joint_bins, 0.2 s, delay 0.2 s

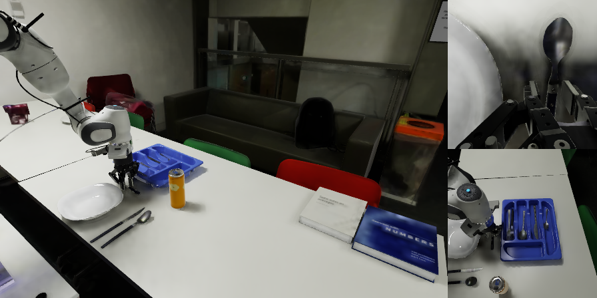R joints 23 29 -19 -128 24 155 75, 532 13 18, 0 0 -100, 100 0 0, 32. Camera 9 -831 626, 75 51 -42, 57 -82 3

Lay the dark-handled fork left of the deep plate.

137 117 118 133 118 112 137 94
